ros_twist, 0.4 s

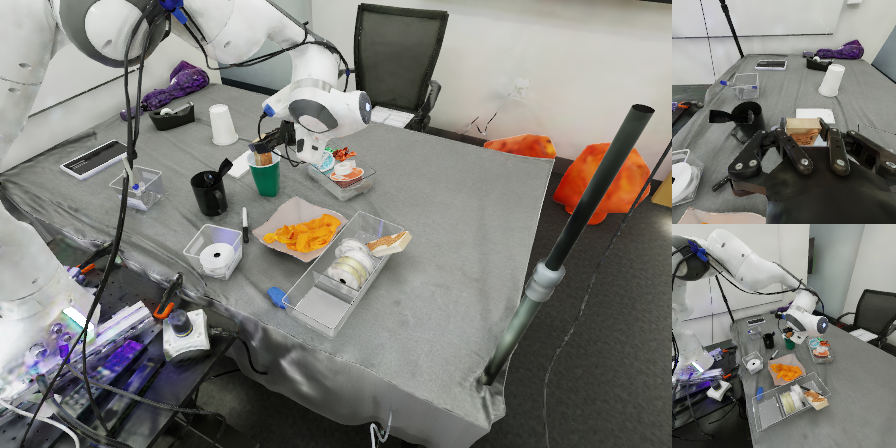R 582 -75 171, -1 88 -48, 100 -1 -3, 52. Camera -128 -672 717, 65 34 -68, 46 -89 0

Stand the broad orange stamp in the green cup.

twist: {linear: {x: 0.000, y: -0.001, z: -0.038}, angular: {x: 0.00, y: 0.00, z: 0.00}}
gripper: {position: 0.012}
